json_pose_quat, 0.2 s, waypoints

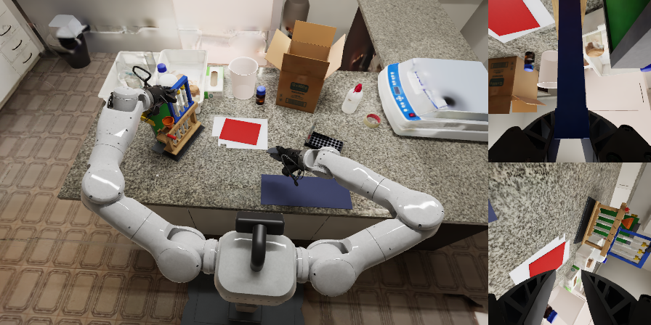R 464 -46 188, 44 75 -49, -6 57 82, 30. L 646 379 329, 82 -34 -46, 38 92 0, 20. Camera -166 30 1079, 54 3 -84, 8 -100 1
{"right": {"position": [0.464, -0.046, 0.188], "rotation": [0.211, 0.080, 0.860, 0.458], "gripper": 0.030}, "left": {"position": [0.646, 0.379, 0.329], "rotation": [0.511, 0.167, 0.837, -0.103], "gripper": 0.020}}

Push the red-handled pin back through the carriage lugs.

{"right": {"position": [0.464, -0.046, 0.189], "rotation": [0.211, 0.081, 0.859, 0.459]}, "left": {"position": [0.647, 0.380, 0.323], "rotation": [0.511, 0.167, 0.837, -0.104], "gripper": 0.000}}
